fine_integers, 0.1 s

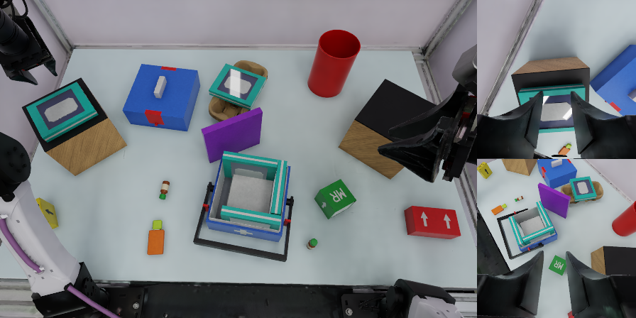R 223 -215 335, 52 76 -38, 82 -57 0, 34. L 461 456 207, 39 26 -89, 56 -83 0, 40. Camera 0 -2 707, 45 2 -89, 2 -100 -1
22273,-21453,33526,-19906,-10525,-13382,3363,46078,45592,20713,-27973,-8513,-6920,3970

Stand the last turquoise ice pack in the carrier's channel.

22102,-21426,33663,-19904,-10547,-13404,3386,46092,47258,20490,-27348,-9777,-6844,4016
